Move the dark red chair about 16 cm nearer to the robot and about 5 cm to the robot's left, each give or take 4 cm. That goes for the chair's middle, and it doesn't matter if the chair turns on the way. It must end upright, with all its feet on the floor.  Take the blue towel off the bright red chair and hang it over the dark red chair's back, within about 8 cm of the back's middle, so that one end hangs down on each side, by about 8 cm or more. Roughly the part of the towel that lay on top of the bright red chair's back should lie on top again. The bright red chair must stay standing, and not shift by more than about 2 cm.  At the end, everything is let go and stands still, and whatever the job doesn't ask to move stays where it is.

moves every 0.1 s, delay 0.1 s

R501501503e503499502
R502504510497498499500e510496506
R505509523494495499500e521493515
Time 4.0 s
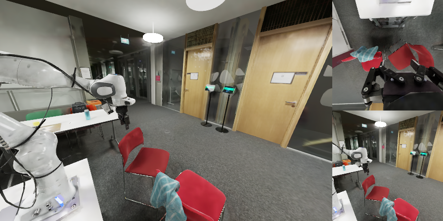C517 R432584413503600506434497575088e335505339

R507515539490492498500e535489526
R511521558487489496500e549487540
R511529575485486494500e559488555
R507538591483483493500e564492570
R498548603483481493500e564499584
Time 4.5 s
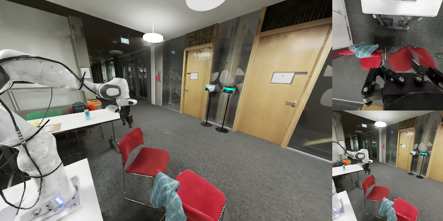C517 R431591428507600494424509565088e345503347

R487558613483479492500e560508595
R475568619485477491500e553519603
R482551588490484494500e538518578
R472557587491484494500e529526579
R462562587492482493500e518534581
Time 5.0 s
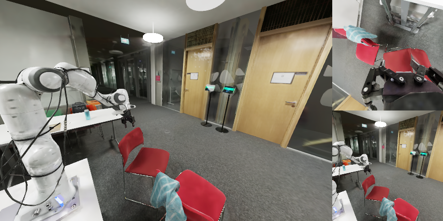C517 R420613464519596479411526538088e362505376

R445573592493479492500e509543587
R457557570495485494500e504535567
R449563565496485494500e498541566
R447564560497484494500e494544561
R439566558498483495500e489547559
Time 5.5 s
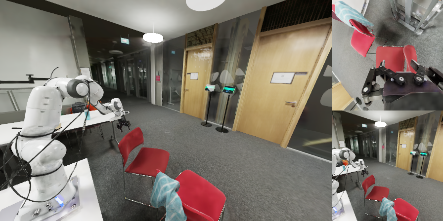C517 R399637489531592477407534513088e364517401

R436565550498484496500e486547554
R446555540499488496500e486542544
R466538530500492497500e490532531
R487519522501496498500e496520518
R500505517
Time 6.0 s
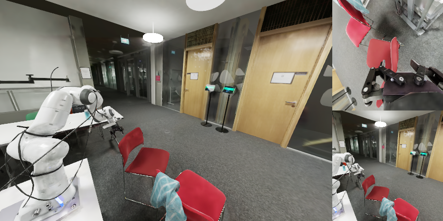C517 R376659501538590479408538495088e359530417

R506498513
R506496510
R505497508
R505498507
R504499505
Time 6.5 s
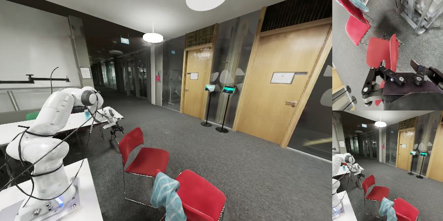C517 R376659504539590480408538495088e359532418

R502500503
R501501502
hold
hold
hold
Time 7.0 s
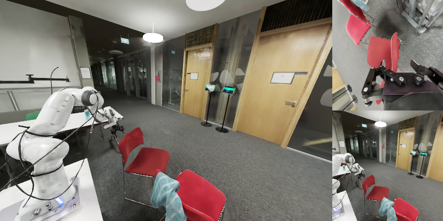C517 R377659505539590481408539495088e359532419

hold
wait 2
R504512495500500500482
R509525490500500500482
R513535487500499500485
R514539485
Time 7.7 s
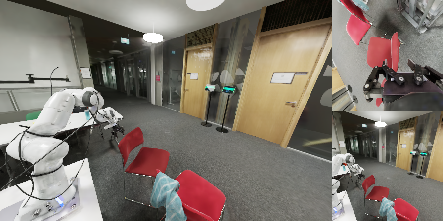C517 R378662504540590481408539495072e359533420

R514535486
R512527488
R509519490
R507514492
R506511492
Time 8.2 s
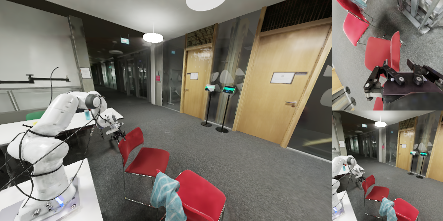C517 R383674501539590480408539494069e362538423

R506509493
R506509493
R506509493
R506509492
R506508493
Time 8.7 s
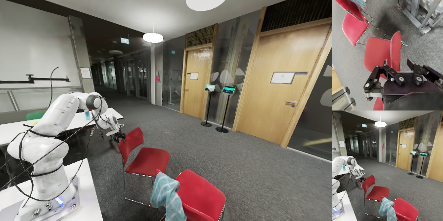C517 R384678500540590481408539494069e362539423

R505505494501499500460
R504503495501499500460
R503501495501499500460
R502500495501500500460
R502500495501500500460
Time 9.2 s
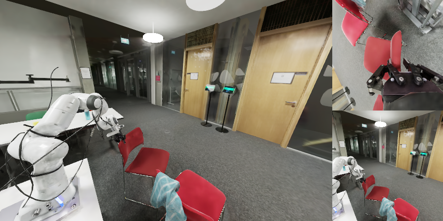C517 R385679499540590481408540494041e363540424

R499501494501500501464
R495504494500500502475
R494504494500500502476
R494504494500500502477
R494504494500500502477
R494504494
R494504494
R494504494
R494504494
R494504494
R494504494
R494504494
R494504494
R494504494
R494504494
R494504494
R494504494
R489497493
R484489493
R477482488
R470477484
R461474477500498502490
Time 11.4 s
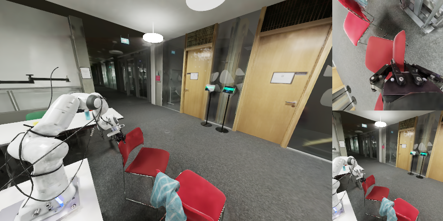C517 R387679499541589482409541493023e363540423

R452471470500498502490
R443468465500497503490
R444470466500499503490e480461473
R445472465500499503490e481462474
R441469463500499503490
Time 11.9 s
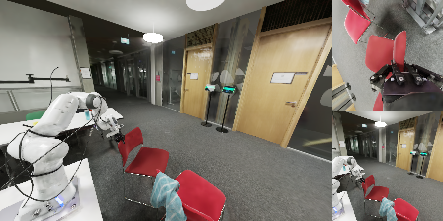C517 R386678499543589484410542489022e362538423

R440468463500500504490e479460471
R441469463499500504490e479460472
R442471463499501504490e480462473
R443472462499501504490e480462473
R445474463499502504490e481464474
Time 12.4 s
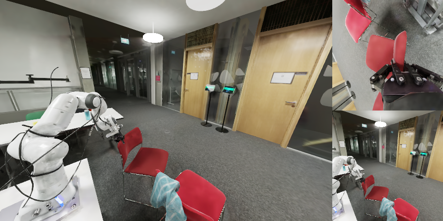C517 R385678498544588485410543487021e362538422

R446475462499502504490e482465475
R438472460499502505490e479462472
R439474459499502505490e479463473
R444475462499503504490
R445473464499502504490
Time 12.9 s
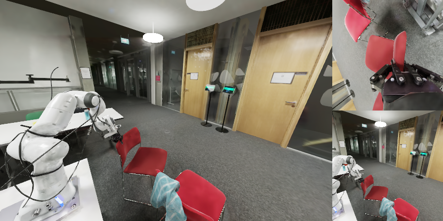C517 R380678496544589486411542485022e360536421

R445472467499503504490
R445473463498505505490e483468475
R438470462498505505490
R445472464498505504490
R438469465499507504490e479468475
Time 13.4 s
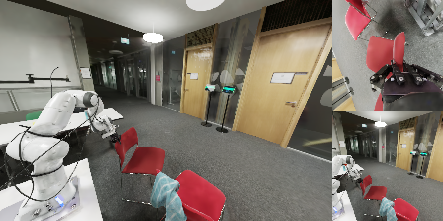C517 R377677495545589488411543482022e359535421

R440471464499508504490e480469475
R444472465498508504490e481470476
R444474464498508505490
R443471466498508504490
R439470466499509505490e481470476
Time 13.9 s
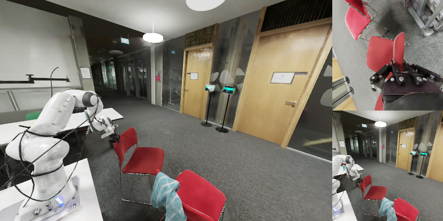C517 R375677495546588488412543482021e358534420

R439471466498508505490e480471477
R439471468498509504490e479472478
R436473468498510505490
R436474468499510506490e479473479
R435473468499511506490e479473478
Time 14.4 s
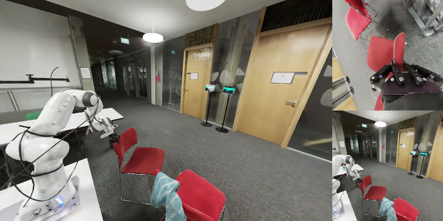C517 R374677495546588488412544482021e358534420

R437475467498510506490
R443476468499509505490e482474480
R442478468499509506490e481475480
R444478469498509504478
R438478472498512505478e479479484
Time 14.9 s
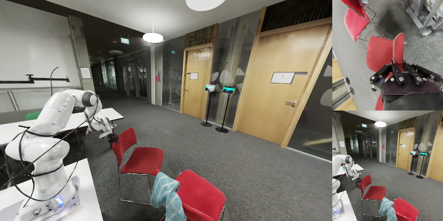C517 R371677494545588488411543484022e357534420

R433480472498511506479e478480484
R434481474498511504478
R435481478498512504478e478486490
R433483478498512505478e477487490
R435484481497512504477
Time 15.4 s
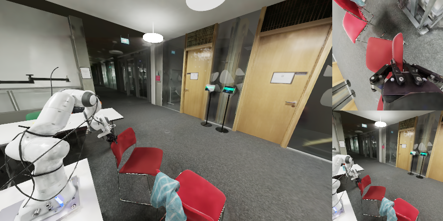C517 R366676494544589487410542489024e356534420

R437484487497513504476e479494496
R431486492497515504476e476499499
R431487497498515504490
R426489503498518505490e475508506
R422491504499516506490e474508506
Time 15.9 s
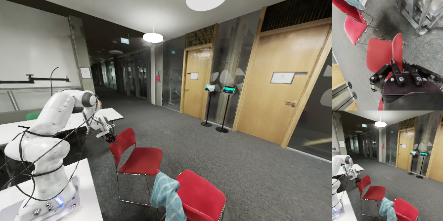C517 R366676494546588484411545490022e354535421

R410490505500518509479e473507505
R405490506500515509479
R425492502500509506477
R442492505500509505476
R452491507500510506476
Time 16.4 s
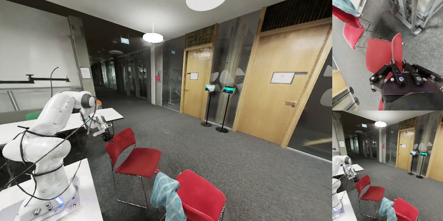C517 R354676496543588480410544499025e350538423

R454492510500511506490
R454491512500511506490
R454493514501510506490e489511506
R446494518502510507477
R448494519502508506477
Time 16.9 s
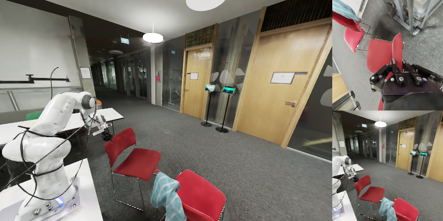C517 R353675496542587475410544504023e349540424

R448492521503507507478e487511506
R441494525504508508479
R446494524504506507479
R453494522504504507479
R459493520504503507490
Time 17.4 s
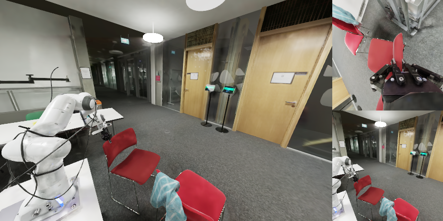C517 R349675497541587472411545508021e348542426

R462493519504502507490
R462491520504502507490
R500500500500500500490
hold
hold
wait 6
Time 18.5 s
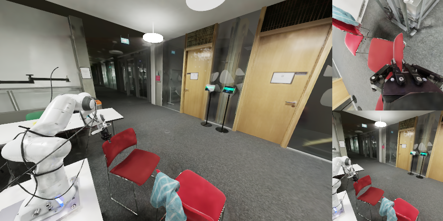C517 R348675497541587471411545509021e347543426

hold
R500500500500500500528
R500500500500500500528
R500500500500500500528
R500500500500500500519
R500500499500500500509
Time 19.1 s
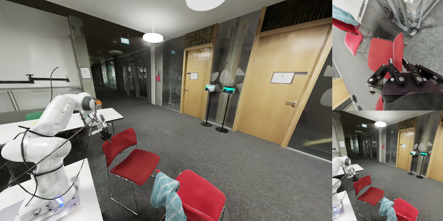C517 R348675498541587472411545509044e347543426

hold
hold
hold
hold
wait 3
R493483504500500501539
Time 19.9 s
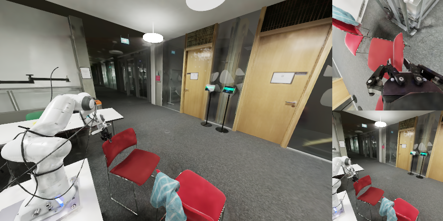C517 R348675497541587472411545509049e346543426

R487466509500500501539
R484444511500500500537
R484426510499499500527
R489419505498499499517
R494418500497500500507
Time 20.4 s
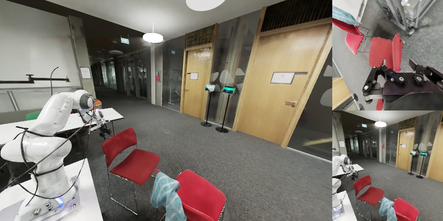C517 R344663501540588473411544510084e345539423

R499442496
R501466495
R502485494497500499500
R502496493497499499500
R502498494497499499500
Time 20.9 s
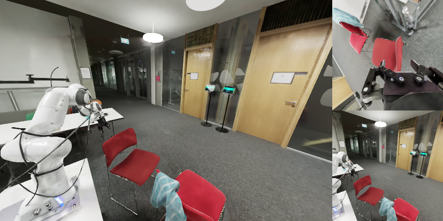C517 R342646502540588474411544511088e345531418

R502497494497499499500
R502496496
R502497499
R502497501
R503497502
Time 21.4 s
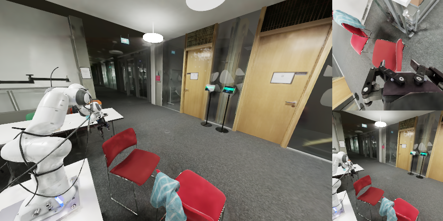C517 R342646500541587471411545509088e345531418

R503498503
R501498503
R500498502
hold
hold
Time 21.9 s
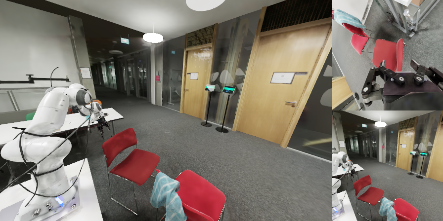C517 R343645501541587472411545509088e346531418

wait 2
R502501500e501501501
R506501501499500501500e502501501
R512501502498499502500e505501501
R521502503498499503500e509501502
R530503504497498504500e513501502
R538503504496497505500e516501502
R546504505496496507500e519501502
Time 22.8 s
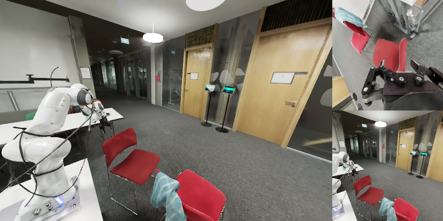C517 R349645501540587470410543505088e348531418

R552505505496495508500e522502502
R558506504496495509500e524502501
R563507503496494510500e526502500
R567508501496493511500e528502499
R571509499497493512500e531503498
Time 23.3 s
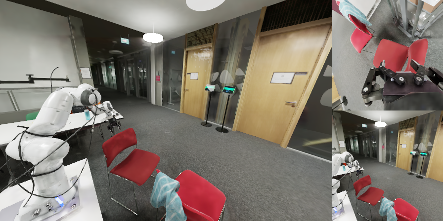C517 R372645501536587465407536496088e358531418

R575510496497493514500e533503497
R579510492497492514500e534503495
R583511487498491515500e535503494
R585511483499491515500e536503492
R587511478500491515500e537503489
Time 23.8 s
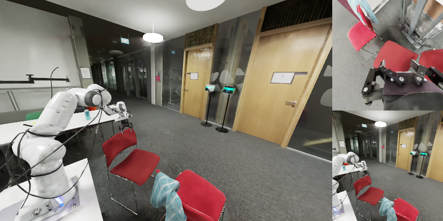C517 R405645496527588461404522483088e371531415

R588511472500490515500e537504487
R589510467501489515500e537504485
R588510461502489515500e537504483
R588510456502489515500e536504481
R586510451503489514500e536504479
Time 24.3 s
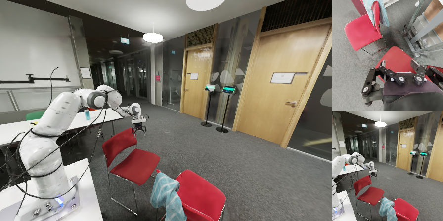C517 R441646480516590460405503469088e386532409

R584509446504488514500e535504477
R582509442505488513500e533504475
R579509437505488512500e532504474
R575508434506488511500e530504472
R570508431506488510500e528504471
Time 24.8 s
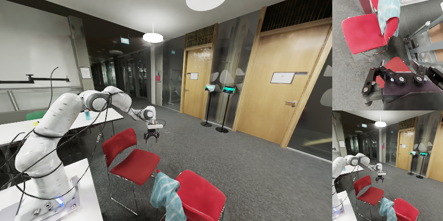C517 R475647453507592461412487455088e399532398

R566508429507489510500e526504471
R561508427507489509500e524504470
R556508426507489508500e522504470
R551507426507489507500e520504470
R546507427507489506500e518504471
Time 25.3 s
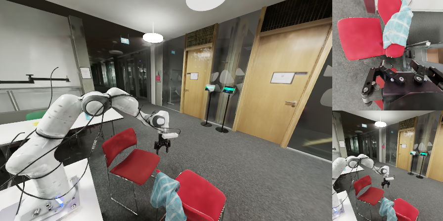C517 R499648420499593464422477442088e408532386

R541507429507490505500e515504472
R537506432507490504500e514504473
R532506435507491503500e512504474
R528506439507492503500e510504476
R524506444506493502500e509504478
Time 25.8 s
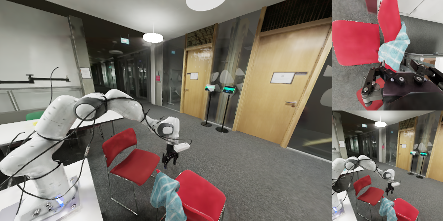C517 R512648389495594468433473431088e414532374

R521506450506493501500e508504480
R519506457506494500500e507504483
R516506464505495500500e506504486
R514506471505496500500e505504489
R512506480504497499500e504504493
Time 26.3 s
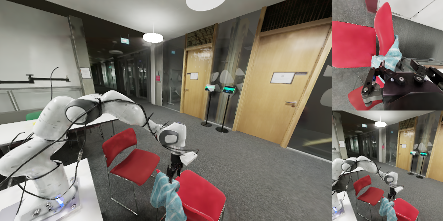C517 R517648368493595470440472425088e416532366

R511506490504498498500e503504496
R510506498504499498500e503503499
R509505502503500497500
R509505504503500497500
R508505503503501497500
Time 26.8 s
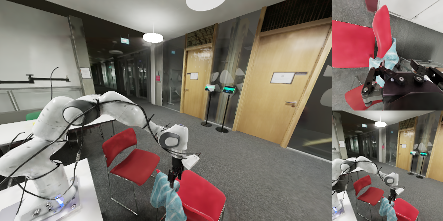C517 R518648363493595471443472423088e416533364

R508505503503501497500
R508505503503501497500
R506505502502500498500
R504504501
R502502502
R501500502
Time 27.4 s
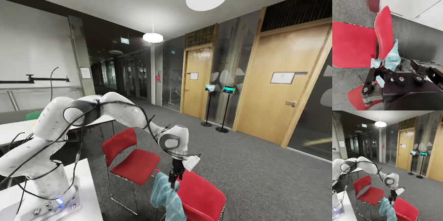C517 R520649364495596473442475423088e417533364

R501499502
hold
hold
hold
hold
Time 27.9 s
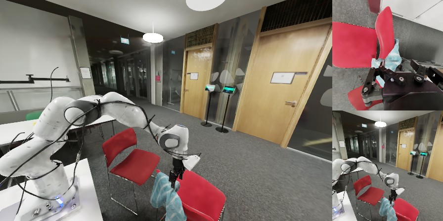C517 R520649364495596473442475422088e417534364

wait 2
R495513497500502500500
R492526494500503500500
R491538491500503500500
R490543490500503500500
R492534493501503499500
R494528494501503499500
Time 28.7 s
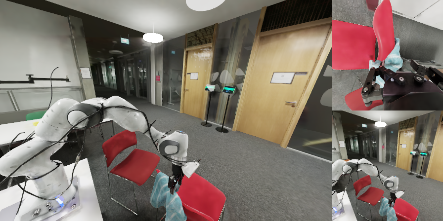C517 R519659362494596473442474423088e419537364

R495522494501503498500
R495519494501503498500
R495517495500503498500
R495512496
R496510497
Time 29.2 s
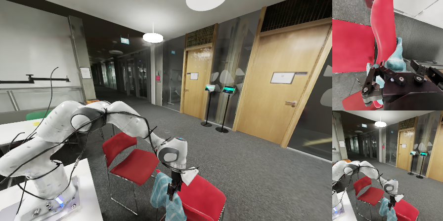C517 R518668360494596473441475423088e422541364

R496509497
R496509497
R496510496
R496511496
R496510496
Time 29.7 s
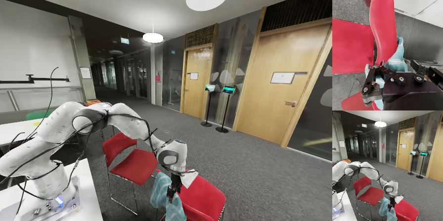C517 R518671359494596473441475423088e423542364

R497507497
R497504498
R497502499
R498500499
R497500499500502499460
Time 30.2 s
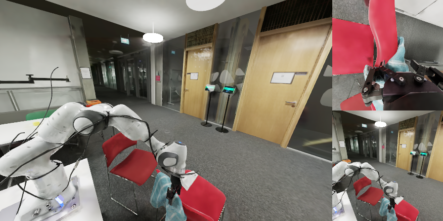C517 R517673358493596473441475423088e423543364

R497500499500502499460
R497500499500501499460
R497500499500501499460
R495501497500500500460
R496500497500500500460
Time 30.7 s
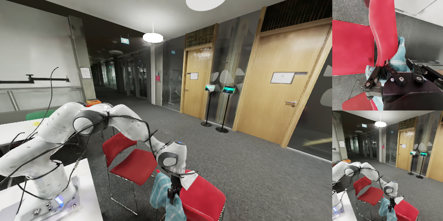C517 R518673359494596473439476424065e423543364

R496500497500500500460
R496500497
R495500497
R495500497
R495500497
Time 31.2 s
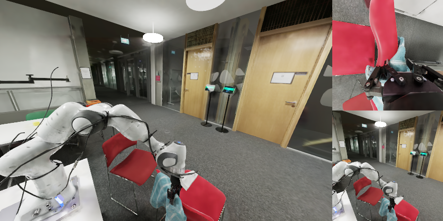C517 R518673359496596474439477424065e423543363

R495500497
R495500497
R495500497
R495500497
R495500497
R495500497
R495500497
R495500497
R493488495
R491475493
R488455490
R485437487
R484423487
